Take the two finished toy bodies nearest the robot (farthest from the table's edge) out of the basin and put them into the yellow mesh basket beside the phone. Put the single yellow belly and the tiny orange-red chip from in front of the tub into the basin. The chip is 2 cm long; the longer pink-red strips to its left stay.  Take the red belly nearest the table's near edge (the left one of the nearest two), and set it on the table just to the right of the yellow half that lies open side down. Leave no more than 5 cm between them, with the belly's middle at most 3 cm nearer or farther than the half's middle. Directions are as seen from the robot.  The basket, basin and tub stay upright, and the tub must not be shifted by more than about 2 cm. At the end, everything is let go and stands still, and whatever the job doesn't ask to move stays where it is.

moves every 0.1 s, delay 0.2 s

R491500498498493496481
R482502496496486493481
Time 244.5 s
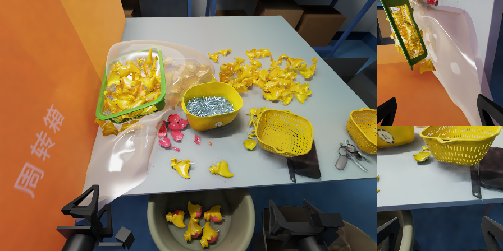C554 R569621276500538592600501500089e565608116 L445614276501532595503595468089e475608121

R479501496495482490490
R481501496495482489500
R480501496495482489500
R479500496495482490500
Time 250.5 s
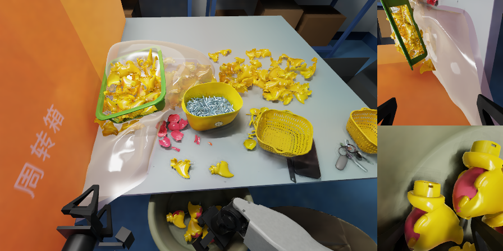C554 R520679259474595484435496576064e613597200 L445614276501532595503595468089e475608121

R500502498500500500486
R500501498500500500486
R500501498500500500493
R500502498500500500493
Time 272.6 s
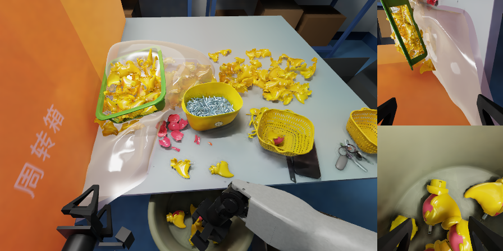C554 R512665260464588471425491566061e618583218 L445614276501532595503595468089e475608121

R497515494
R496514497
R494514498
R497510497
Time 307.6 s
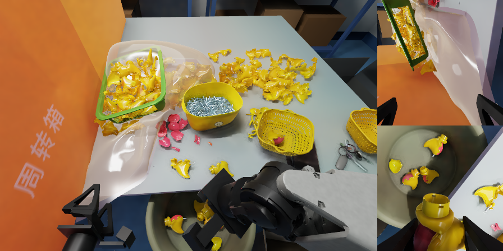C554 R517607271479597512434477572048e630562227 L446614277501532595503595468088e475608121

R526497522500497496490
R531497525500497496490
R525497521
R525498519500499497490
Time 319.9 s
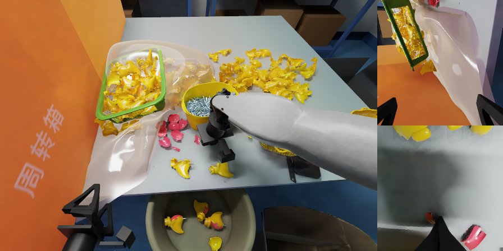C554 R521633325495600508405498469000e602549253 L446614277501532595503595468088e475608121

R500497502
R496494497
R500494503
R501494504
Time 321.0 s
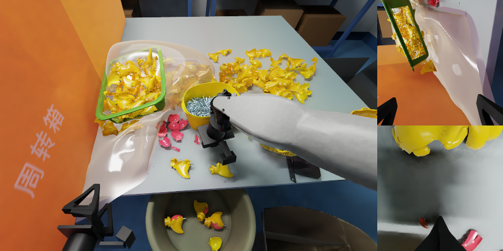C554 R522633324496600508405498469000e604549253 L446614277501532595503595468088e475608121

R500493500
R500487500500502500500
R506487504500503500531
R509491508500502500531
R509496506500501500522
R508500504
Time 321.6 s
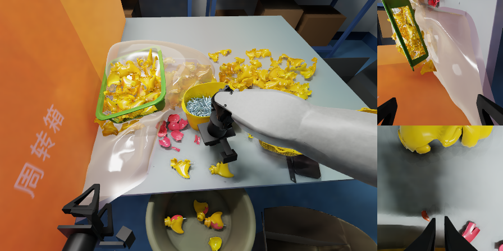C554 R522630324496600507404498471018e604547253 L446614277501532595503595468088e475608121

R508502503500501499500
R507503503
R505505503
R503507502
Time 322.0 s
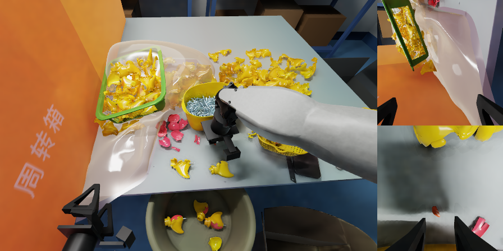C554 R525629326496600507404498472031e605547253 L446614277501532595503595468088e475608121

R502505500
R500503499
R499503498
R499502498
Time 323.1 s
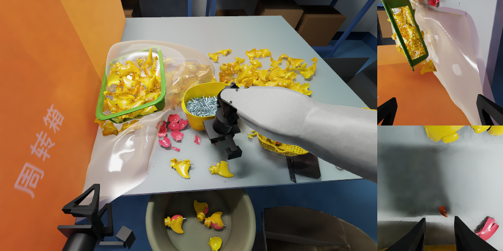C554 R526630327497600508404499473031e605547252 L446614277501532595503595468088e475608121

R499501497
R499503495
R500503496
R501504497
R502504499
R503504500
R503505500
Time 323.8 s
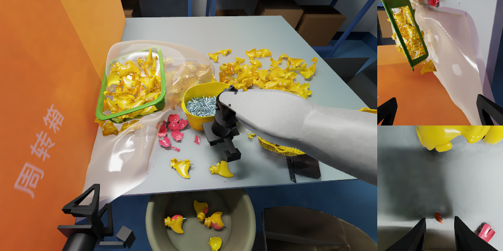C554 R526632325497600507404499472031e605548252 L446614277501532595503595468088e475608121

R502503500
R502501501
R502500501
R502500501
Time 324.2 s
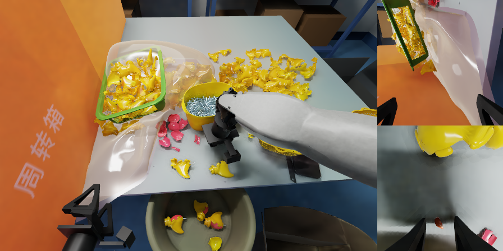C554 R526633325497600507404499472031e605548252 L446614277501532595503595468088e475608121

hold
R502500501
hold
hold
hold
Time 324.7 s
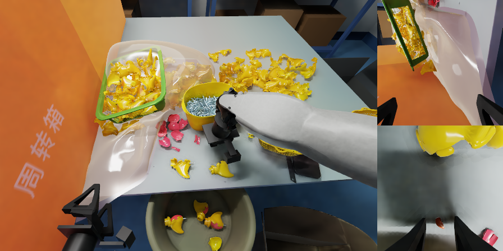C554 R526633325497600508404499472031e605548252 L446614277501532595503595468088e475608121

hold
R500501501
R500503500
R499503499500500500495
R499502500500500500495
R499501500500500500492
R499500500500500500492
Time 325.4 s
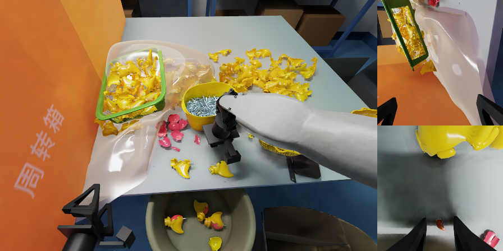C554 R526634325497600508404499472028e606549252 L446614277501532595503595468088e475608121

R499500500500500500492
R499500500499500500492
R499501500499500500493
R499500500500500500495
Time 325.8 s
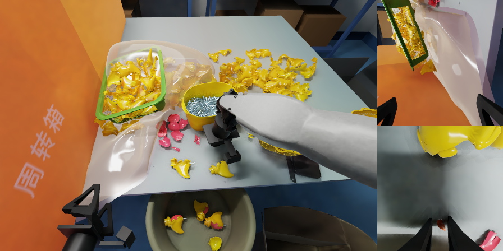C554 R526634325497600508404499472015e606549252 L446614277501532595503595468088e475608121

R498500499500500501495
R498500499500500501495
R500501500500500500495
R500501500500500500495
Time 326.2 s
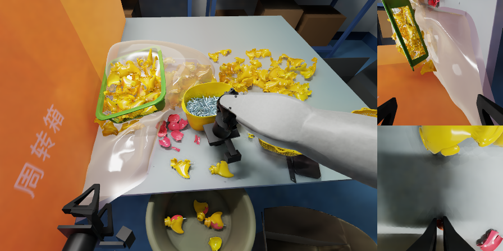C554 R527634325497600508404499473007e605549252 L446614277501532595503595468088e475608121

R500500499500500500495
R499500499500500500506
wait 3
R500498500
R500495500
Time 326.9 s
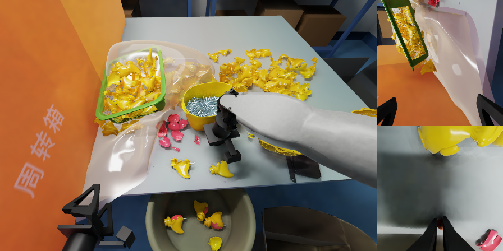C554 R526634325497600508404499473007e606549252 L446614277501532595503595468088e475608121

R500489500
R501485501
R503477499
R506469499
R505475502
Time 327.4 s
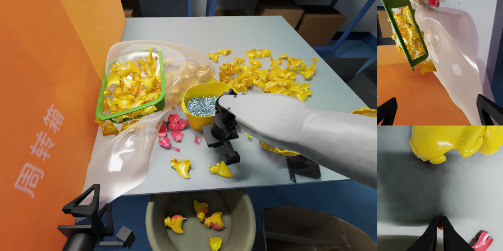C554 R525632323496600506404498473007e606548252 L446614277501532595503595468088e475608121

R504487505
R503495503
R502498501
R502498501
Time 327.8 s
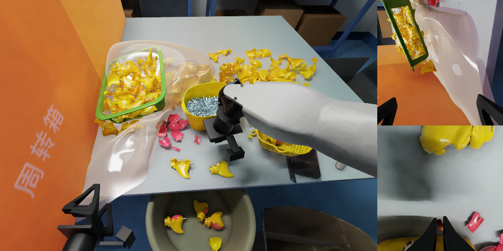C554 R526624323496600508404498472007e609544252 L446614277501532595503595468088e475608121

R502498501
R502498501
R502499501
R502500501
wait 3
R499492492500506500500
R497483485500512500500
R495483474500515501500
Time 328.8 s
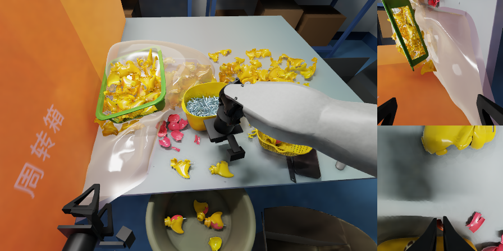C554 R526624323497600508403499474007e609544252 L446614277501532595503595468088e475608121

R493487469500517501500
R495494476500511501500e509514489
R496497476500511500500e507520488
R495503467499516500500
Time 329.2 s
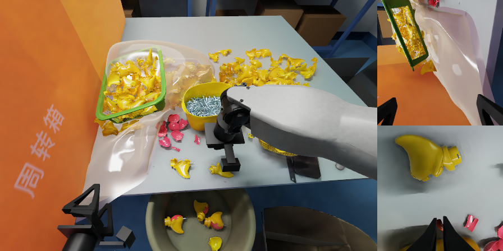C554 R524619313498600508400498495007e613543249 L446614277501532595503595468089e475608121

R497508469498511500500
R494504471499511501500
R495501469500516500500
R495499475499511500500
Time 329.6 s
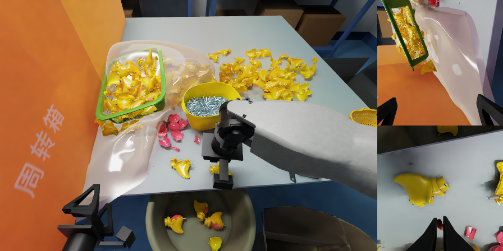C554 R523619303500600508401499513007e616549246 L446614277501532595503595468089e475608121

R493501473499511501500
R494501469500516500500
R495501472499511500500
R494502472499511501500
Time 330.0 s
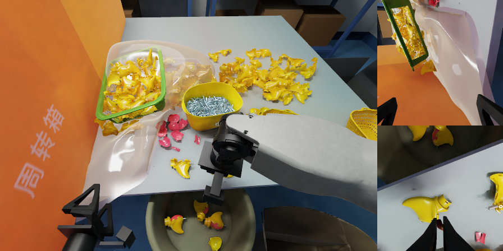C554 R522618293502600508406499533007e618550244 L446614277501532595503595468089e475608121

R494501470500516501500
R496500475500511500500
R494503472499510500500
R494504470500516500500
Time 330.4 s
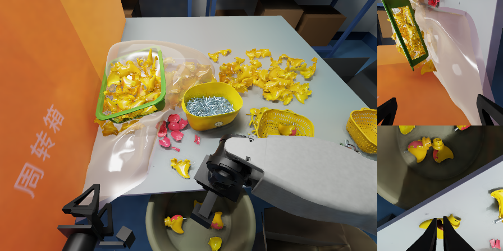C554 R519618281502600507413498550007e619553241 L446614277501532595503595468089e475608121

R495504474500512500500e501501499
R494508472499511500500e500502499
R495511472500515500500
R494506481501511501500
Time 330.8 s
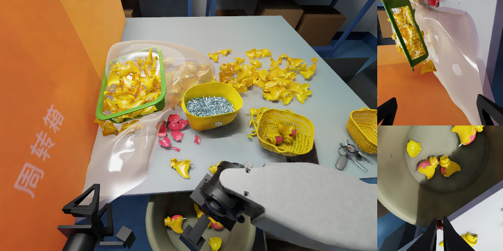C554 R518621269505600505424501565007e620556239 L446614277501532595503595468089e475608121

R494515478499511501500
R494525476499515500500
R495520482500511500500
R495525485499511501500
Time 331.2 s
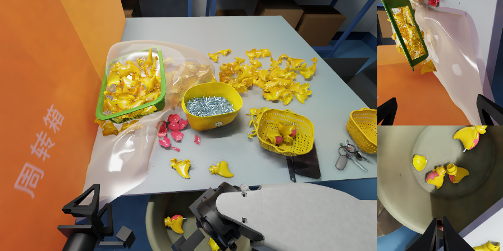C554 R517624262506600505438500578007e620559238 L446614277501532595503595468089e475608121

R496530492500515501500
R497523495501512500500
R498528492499512500500e492538474
R497532495500515501500e485565448
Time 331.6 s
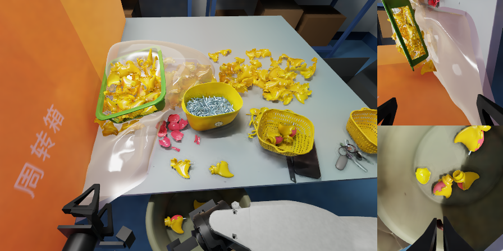C554 R516634258506600504454499589007e618566234 L446614277501532595503595468089e475608121

R497530496499514501500e485563449
R499545489497519500500e476577431
R500555487497524500500e466586415
R500549490498522500500e467576421
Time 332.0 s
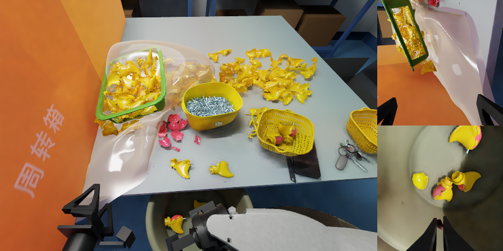C554 R515639259506600505462497593007e616576227 L446614277501532595503595468089e475608121

R501557490498526500500e457580410
R503566489497531500500e446583398
R504562487496528499500e447575403
R505570486496532499500e435575394
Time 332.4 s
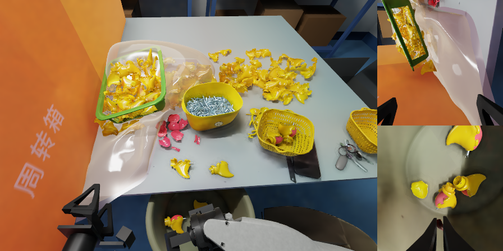C554 R514646259505600505473496596007e611590215 L446614277501532595503595468089e475608121

R506574485496534499500e425572388
R507572483495532499500e425564394
R508572482495530499500e426556399
R509571480494527499500e428547406
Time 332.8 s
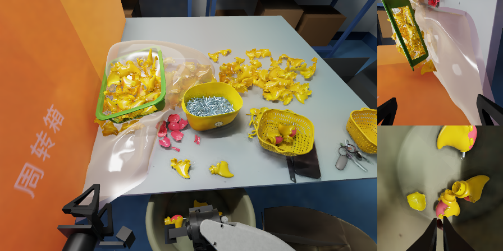C554 R513654261505600506488495599007e603602201 L446614277501532595503595468089e475608121

R510567478494523498500e432539415
R509560478494519498500e436531425
R506547478495514499500e444523437
R502538480495509500500e451517449
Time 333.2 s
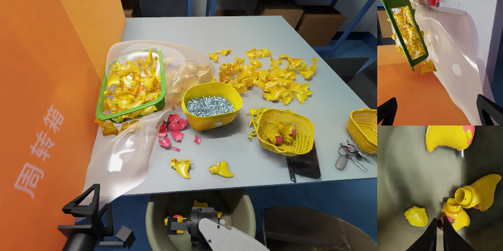C554 R514665261506600504506496600007e590611185 L446614277501532595503595468089e475608121

R498527484496505500500e460511462
R493518488
R492510493
R498505502e477503486
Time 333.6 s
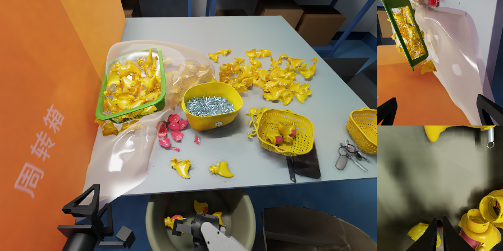C554 R516677256508600498516501599007e575617170 L446614277501532595503595468089e475608121

R500505502e472503483
R494504497500500501514
R489505490498499502513
R497501497499500501509
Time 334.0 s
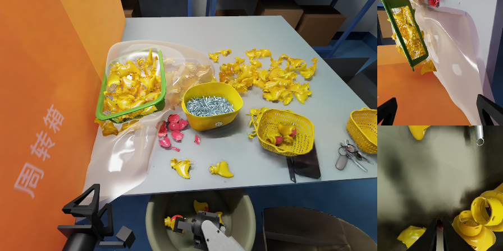C554 R517678259508600501517498599009e569618166 L446614277501532595503595468089e475608121

hold
hold
hold
hold
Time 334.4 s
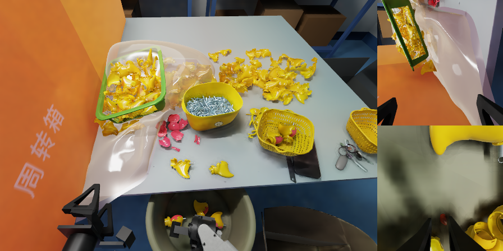C554 R515679256507600499516500599019e567618164 L446614277501532595503595468089e475608121

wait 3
R499491500504502503500
R499481501507504507500
R499473501510506510540e483500464
R499472501511507510540e474499460
R493476507511508511540
R487479512510506513521
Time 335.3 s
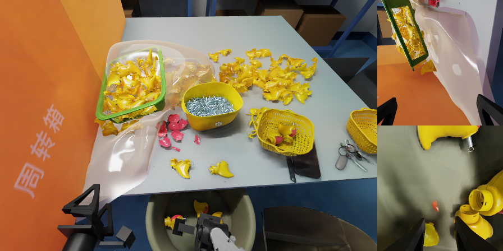C554 R517671259498600510523491597042e566618157 L446614277501532595503595468089e475608121

R494489520510506510510
R500496521508505507500e479498494
R496500515506504506500e481498496
R492501509504503506500
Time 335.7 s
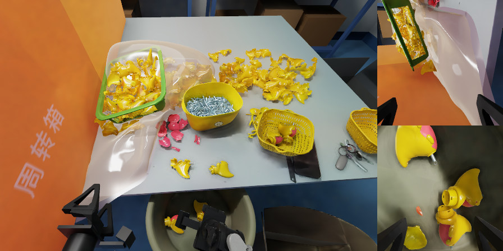C554 R515664266485596525533481592073e558618150 L446614277501532595503595468089e475608121

R494503506503502504500
R499503507503502503500
R499503507503502503500
R497503506502502503500e503500502
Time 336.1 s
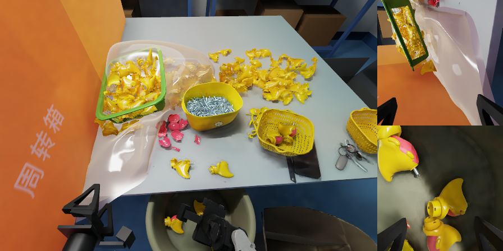C554 R513664271479593532538478590073e553617149 L446614277501532595503595468089e475608121

R498503506502502502500e505501502
R501503507503501502500
R502502506
R501501502
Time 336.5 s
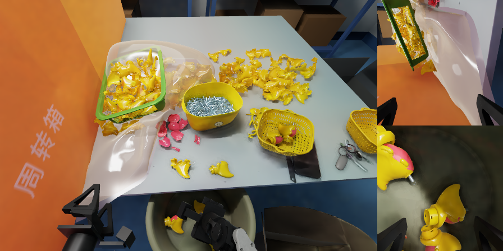C554 R512665273476591535541477588073e553617149 L446614277501532595503595468089e475608121

hold
hold
hold
hold
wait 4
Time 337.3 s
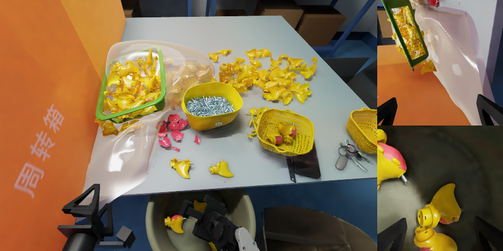C554 R513666274476590536542476588073e553617149 L446614277501532595503595468089e475608121

hold
R498508502499500499500
R496516504498500498500
R496521506
R497519509e505502512
R499512507e509502510
